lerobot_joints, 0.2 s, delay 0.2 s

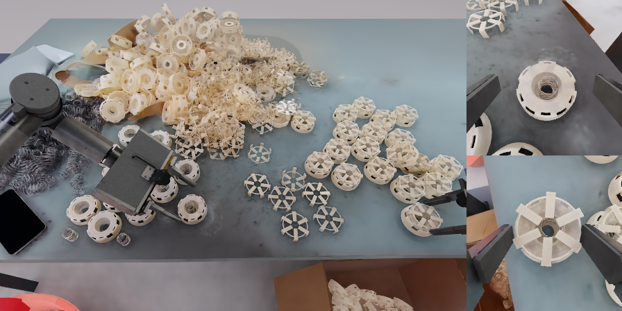R joints 131 -47 -113 -81 78 94 -59, 460 -367 63, 13 50 -86, 97 -25 0, 56. L joints -125 -87 116 -65 -69 91 83, 508 151 48, -25 -74 -62, -95 31 1, 77. Camera 279 49 533, 58 -1 -82, -1 -100 1
{"right_j1.pos": 131.5, "right_j2.pos": -46.6, "right_j3.pos": -112.9, "right_j4.pos": -81.4, "right_j5.pos": 78.1, "right_j6.pos": 93.8, "right_j7.pos": -58.9, "right_grip.pos": 70, "left_j1.pos": -125.1, "left_j2.pos": -86.7, "left_j3.pos": 115.7, "left_j4.pos": -64.7, "left_j5.pos": -68.6, "left_j6.pos": 91.3, "left_j7.pos": 83.4, "left_grip.pos": 96}

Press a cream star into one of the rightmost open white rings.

{"right_j1.pos": 128.9, "right_j2.pos": -44.1, "right_j3.pos": -110.8, "right_j4.pos": -76.3, "right_j5.pos": 78.9, "right_j6.pos": 93.1, "right_j7.pos": -66.5, "right_grip.pos": 57, "left_j1.pos": -125.1, "left_j2.pos": -86.7, "left_j3.pos": 115.7, "left_j4.pos": -64.7, "left_j5.pos": -68.6, "left_j6.pos": 91.3, "left_j7.pos": 83.4, "left_grip.pos": 96}
